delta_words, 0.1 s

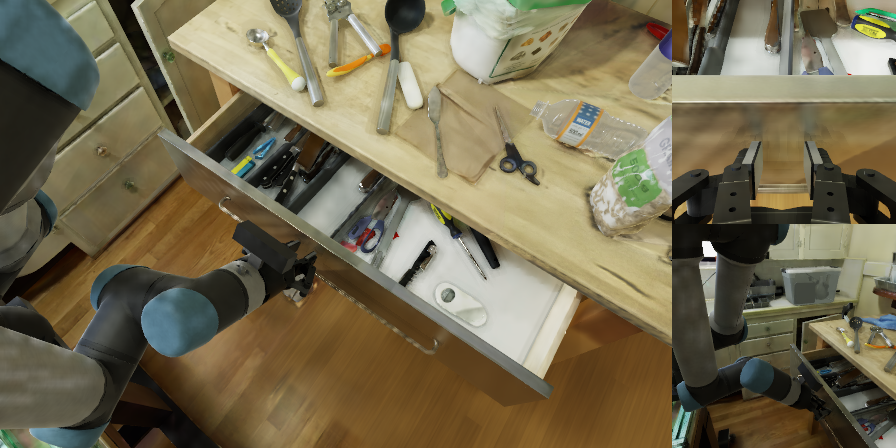R -58 689 293, 44 67 60, 81 0 -59, 29. Camera 612, 0 89 45, 100 -1 0

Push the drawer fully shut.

R right 14 down 2 away 23 tipaway 2 tipright 1 close 1
